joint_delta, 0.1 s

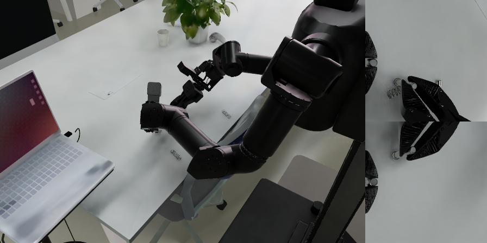R joints -25 -10 37 -89 -5 52 23, 525 46 44, 45 54 -71, 77 -64 0, 10. L joints -18 23 -19 -88 -10 36 -55, 523 120 47, 36 -62 -70, -87 -50 0, 10. Camera -136 901 945, 43 -62 -66, -82 -57 0

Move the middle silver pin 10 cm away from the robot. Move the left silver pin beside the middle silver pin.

R464514499518499515509490 L464493493519497514489490
